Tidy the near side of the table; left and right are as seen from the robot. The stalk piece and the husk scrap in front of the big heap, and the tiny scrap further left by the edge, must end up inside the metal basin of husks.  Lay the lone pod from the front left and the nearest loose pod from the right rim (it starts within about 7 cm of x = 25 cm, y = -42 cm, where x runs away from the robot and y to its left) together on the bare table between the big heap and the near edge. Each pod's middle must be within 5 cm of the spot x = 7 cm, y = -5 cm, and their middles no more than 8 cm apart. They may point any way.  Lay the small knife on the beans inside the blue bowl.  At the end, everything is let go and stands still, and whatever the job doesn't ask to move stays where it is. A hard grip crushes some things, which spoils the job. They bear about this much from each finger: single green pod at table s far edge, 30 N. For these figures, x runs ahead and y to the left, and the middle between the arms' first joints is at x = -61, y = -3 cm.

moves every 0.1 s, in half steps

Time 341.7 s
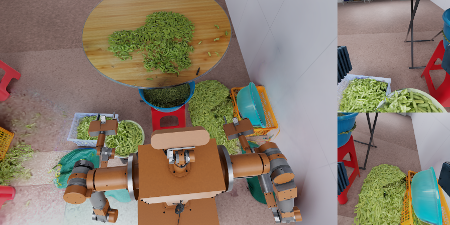C563 R601792397492536593594473519089e632772254 L400788399490536593599503510088e414785256

L511498513500502498500e501504514
R504504498 L544498546498510498500e499512550
R504504498 L582486590500516496500e505520597
L617464624503524494500e511518636
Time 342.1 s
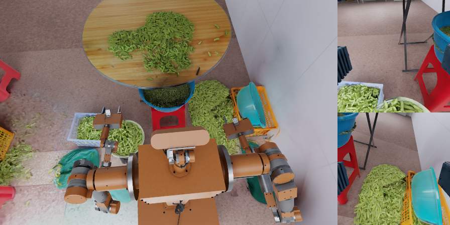C563 R601792397492536593594473519089e632772254 L412786412498536593600500502088e415787270

L645442638504530498500e513508662
L658418638506532503500e513494674
L657406622505534507500e514478670
L643404598505532511500e512468650
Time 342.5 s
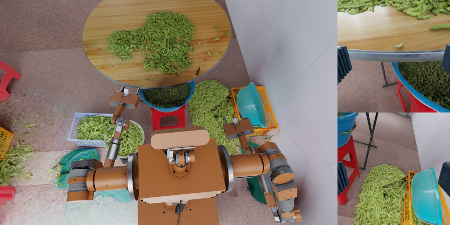C563 R601792397492536593594473519089e632772254 L444769439519533592598501479088e419786303

L612422569505526511500e509466617
L563452536503516508500e502478566
L523482514501506506500e497490528
L504502502
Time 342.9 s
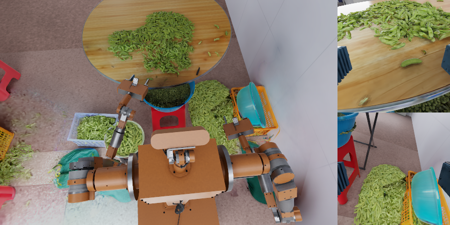C563 R601792397492536593594473519089e632772254 L457758446527531591595505470088e421781317

L500510500
L500510498
L498510498
L498510498
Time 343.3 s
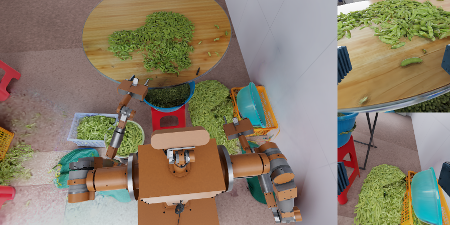C563 R601792397492536593594473519089e632772254 L457758446527532591595505470088e421781317

L500506500
hold
hold
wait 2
L517502508496504500500e501494514
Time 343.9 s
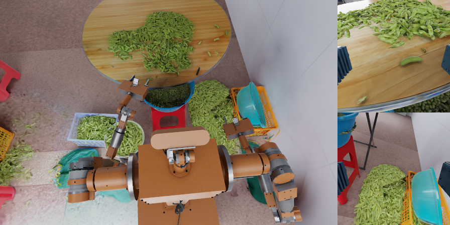C563 R601792397492536593594473519089e632772254 L458760446528533590595505469088e420780319

L564508524488514499500e499478550
L615514539480526500500e497454592
L640514544471532505500e498428624
L639512539465532513500e500400645
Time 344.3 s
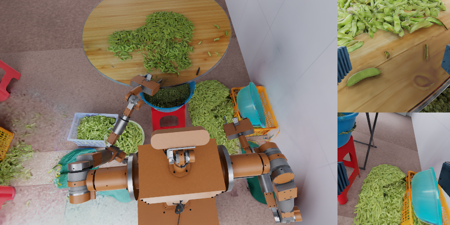C563 R601792397492536593594473519089e632772254 L482766453543551575587500450088e420769338

L614508531464528521500e500378643
L572504523465522527500e502370627
L534494519469514525500e504374603
L507486515478506522500e503394575
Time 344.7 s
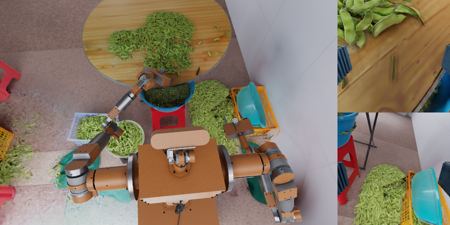C563 R601792397492536593594473519089e632772254 L496768457541575552579500438088e420746361

L497488510487502515500e502432542
L497492506495500506500e502472516
L500496502
hold
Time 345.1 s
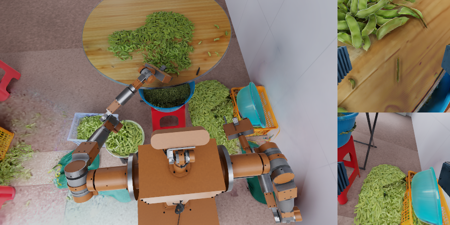C563 R601792397492536593594473519089e632772254 L496766458538578550578501438088e420738366

hold
hold
L500506500500500500460
L500512500500500500460
L502516498500500500460
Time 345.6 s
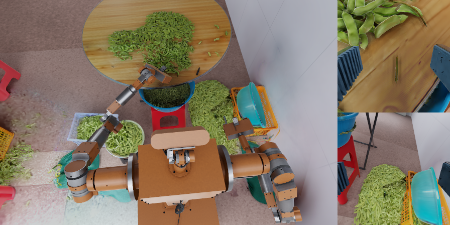C563 R601792397492536593594473519089e632772254 L496767458539578549578501438060e420738366

L502516498500500500460
L502514498500500500470
L500514498500500500483
L500516498500500500494
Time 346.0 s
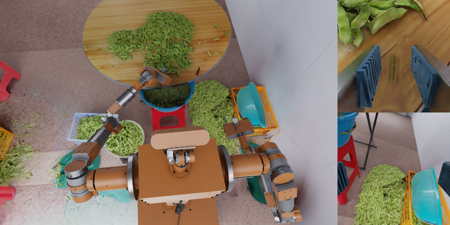C563 R601792397492536593594473519089e632772254 L497770457539578549578500438027e421740365

L502516500
L502518500
L500518500
L500516498
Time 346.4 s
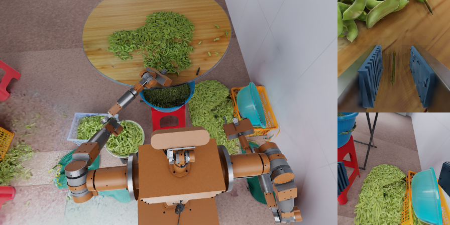C563 R601792397492536593594473519089e632772254 L497773458539578549579500438026e421742364

L500512500
L500510500
L500508500
L500504500500500500475
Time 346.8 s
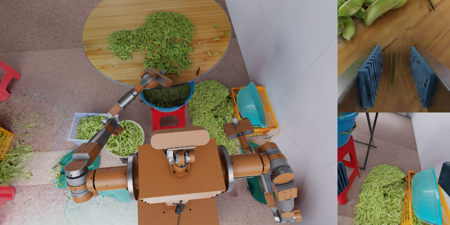C563 R601792397492536593594473519089e632772254 L497775458539578550579500438021e421742364

L498502498500500500475
L498502500500500500485
hold
hold
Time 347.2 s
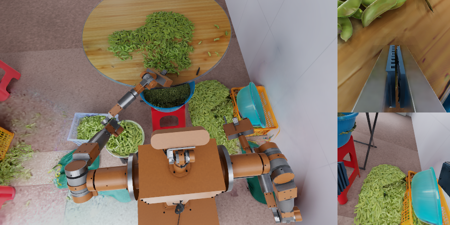C563 R601792397492536593594473519089e632772254 L498775458539577550579500438001e421742364

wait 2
L500474500
L500448500
L500462502
L502486502
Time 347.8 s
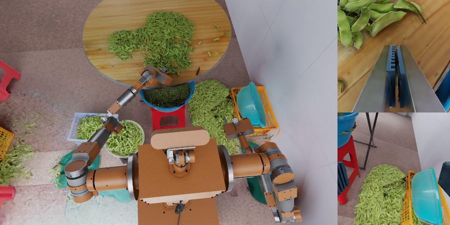C563 R601792397492536593594473519089e632772254 L497769458539578550578501438001e421740365

hold
hold
hold
L485500493498502500500e482498500
L445498467494506501500e434498498
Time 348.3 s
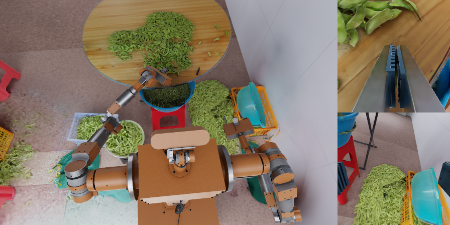C563 R601792397492536593594473519089e632772254 L498769456540578548577500437001e420740365

L402500432487512505500e380492491
L373502401483518506500e347482481
L369502379481522510500e342474469
L387504381483520512500e369470465
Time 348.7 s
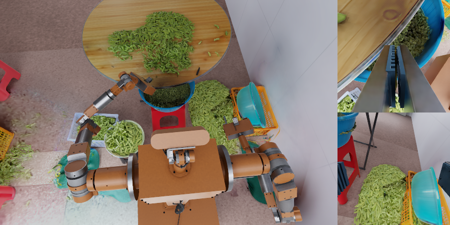C563 R601792397492536593594473519089e632772254 L472770432541586530568493427001e390737361

L423504424489510509500e416478474
L469502469496504504500e465490489
L492500495
hold
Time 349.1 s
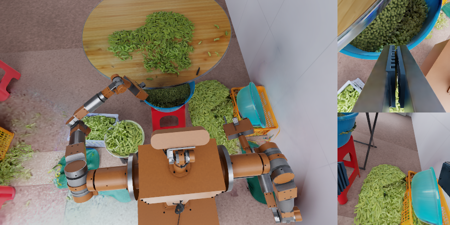C563 R601792397492536593594473519089e632772254 L464771426539588526566493425001e380734358

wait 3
L492542503498496502500e499516490
L466652501489488505500e495556463
L428782473481484514500e495596431
L449700467487490513500e497566449
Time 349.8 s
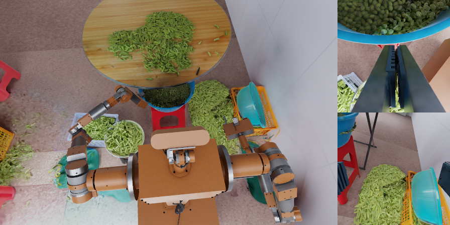C563 R601792397492536593594473519089e632772254 L456806424532592522571492431001e380746349

L432720431486492517500e496566439
L395808383484496525500e495590407
L428706397484500519500e498560436
L441654400489502513500e499544446
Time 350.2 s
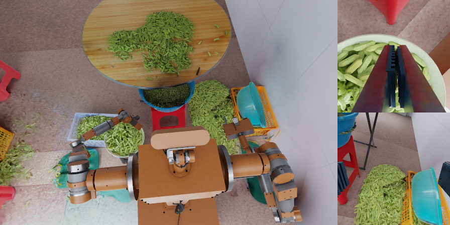C563 R601792397492536593594473519089e632772254 L440852407519597515574496433001e379759336

L444636412493504511500e499538450
L470580433491502507500e501522470
L497510490
hold
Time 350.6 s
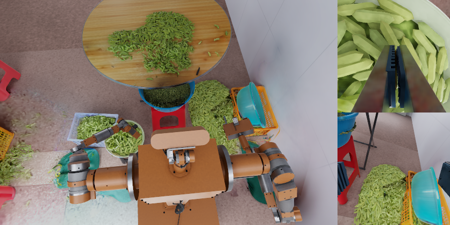C563 R601792397492536593594473519089e632772254 L434866396515598510573496432001e378763331

hold
hold
L500500500500500500540
L500498500500500500540
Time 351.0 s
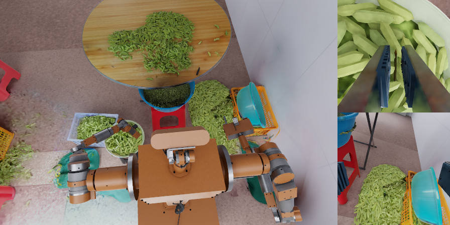C563 R601792397492536593594473519089e632772254 L434866396515598510573496432016e379764330

L500498500500500500530e509514485
L498500500500500500518e509514485
L502498502500500500506
hold
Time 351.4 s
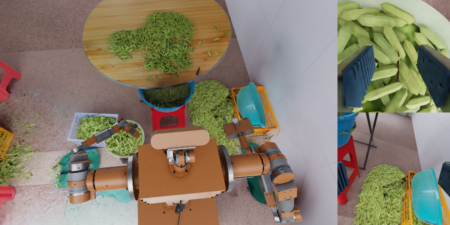C563 R601792397492536593594473519089e632772254 L434865397515598511573497432040e379764330

hold
hold
hold
hold
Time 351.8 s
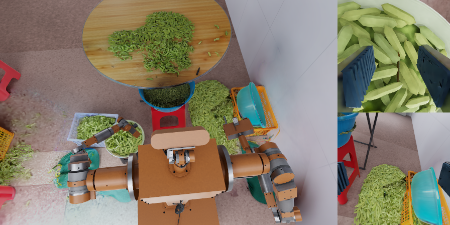C563 R601792397492536593594473519089e632772254 L434865397515598511574497432040e380764330

hold
L510476519502500498500e501494510
L542410564508498497500e506474541
L574324612515496495500e513446578
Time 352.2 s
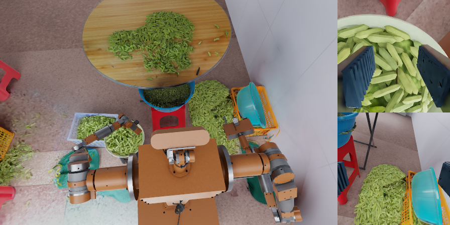C563 R601792397492536593594473519089e632772254 L440853404515598514574498433040e380760335

L596250636521498494500e518418604
L597208624524502496500e521396613
L586202591526504498500e522384607
L567228555526504502500e520384588
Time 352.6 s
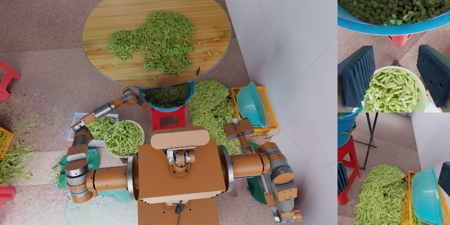C563 R601792397492536593594473519089e632772254 L458794426517594530574508433040e384741356

L546286526522504504500e518402566
L527368509514504501500e511438537
L510450505506500501500e503476512
L502490502
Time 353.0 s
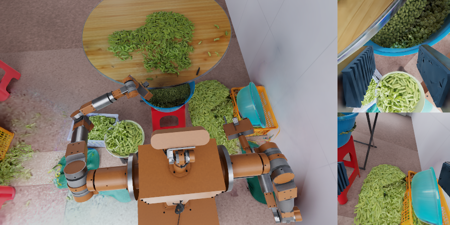C563 R601792397492536593594473519089e632772254 L464769428517591537572515432040e387728364

hold
hold
hold
L503500510502496498500e504502500
L516500540503484494500e525500508
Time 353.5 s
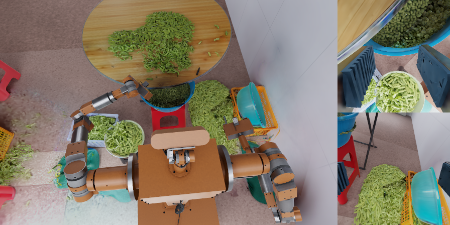C563 R601792397492536593594473519089e632772254 L464770428516591537573514433040e387728364

L531502571503468490500e552498521
L544502591505456486500e574496525
L550498603507450485500e588490528
L551496601509450485500e596486525
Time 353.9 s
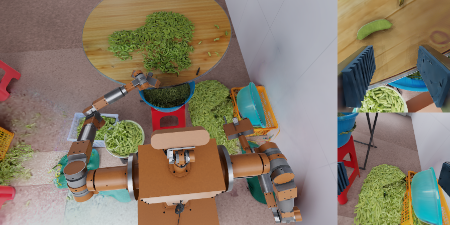C563 R601792397492536593594473519089e632772254 L472771450511588546593507465040e404727370

L548496589509452485500e594484521
L543496570507460487500e587482516
L535496552505470490500e569484511
L521498528503482494500e544488506
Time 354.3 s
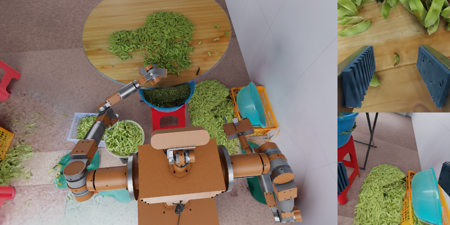C563 R601792397492536593594473519089e632772254 L480771464505585553600500491040e419724372

L509498509502494498500e518494502
hold
hold
hold
hold
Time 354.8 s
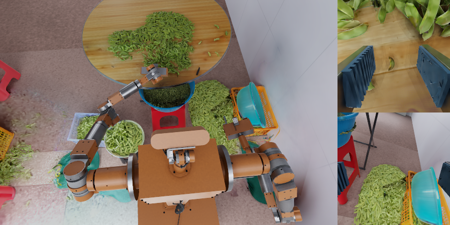C563 R601792397492536593594473519089e632772254 L481770464504585553600499493040e421724373

L495518506500500500486
L491534511500500502486
L493522507500500502493e521530488
L500510500e524536484
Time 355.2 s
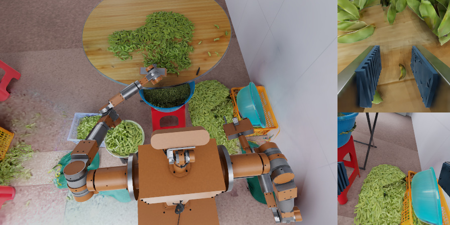C563 R601792397492536593594473519089e632772254 L478774467503584554600501494028e423727371

L506512497
L502512498
L500510500e517522490
L500506498500500500473e517520490
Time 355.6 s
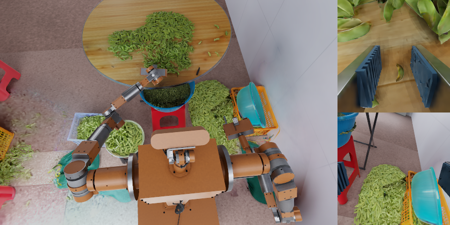C563 R601792397492536593594473519089e632772254 L479775467503584554600500494023e425731370

L505506494498500498473
L500500500498500500482
L500500500500500500495
hold
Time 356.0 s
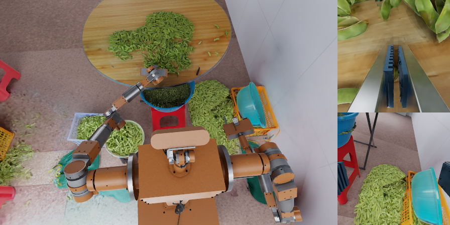C563 R601792397492536593594473519089e632772254 L479775467504584554600500494004e426732369

hold
hold
L500474500
L500446500
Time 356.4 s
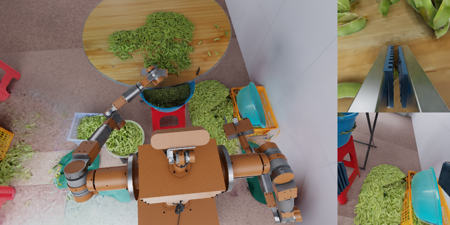C563 R601792397492536593594473519089e632772254 L480773465504585553600500494004e426732369

L500464502
L502488502e510500499
Le510506497
hold
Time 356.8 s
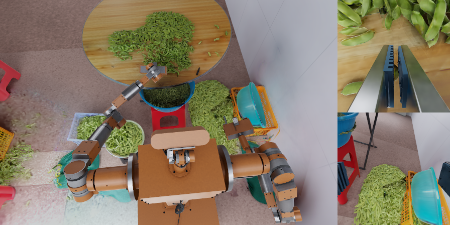C563 R601792397492536593594473519089e632772254 L479769466504584554600500494004e427730370

hold
hold
L494498497e492500501
L481496484498502498498e466502501
L467494465494506495498e434506498
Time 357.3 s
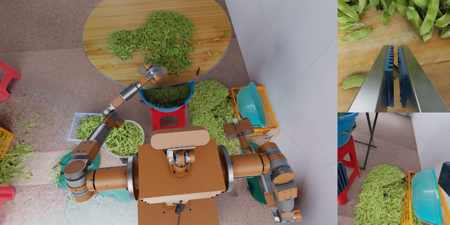C563 R601792397492536593594473519089e632772254 L478768463506585553600498491004e422730370

L451498445492508495498e408508493
L445500422490510495498e391506488
L441508402488512499498e385502481
L442514390486514501498e390498475
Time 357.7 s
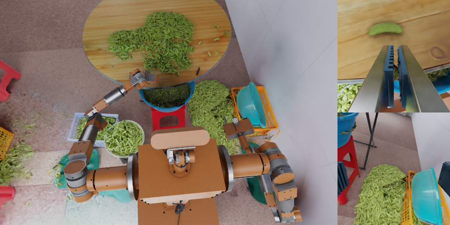C563 R601792397492536593594473519089e632772254 L468769445513589545598494483003e401731367

L448514391486514501498e404494473
L453514407486512503498e424494477
L469510441492508503498e455494486
L488502481e482498494
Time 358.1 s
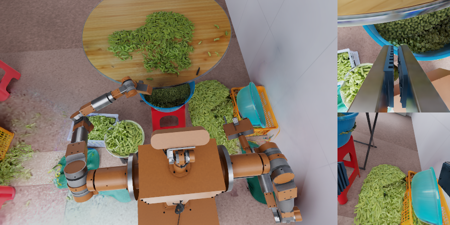C563 R601792397492536593594473519089e632772254 L460771429514592536597494476003e387730363

L496500498
hold
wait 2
L496524504498496500498e501510494
L481590506492488497498e498540478
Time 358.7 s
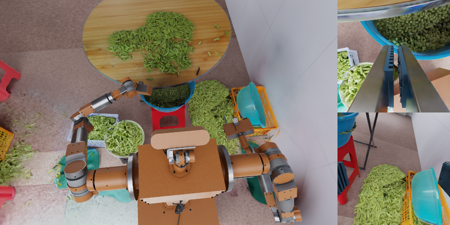C563 R601792397492536593594473519089e632772254 L459776429515592535597493478003e386733361

L460676500486480499498e496578453
L438740480484476502498e496600433
L419780446481476506498e494610415
L406786409481480510498e495604403
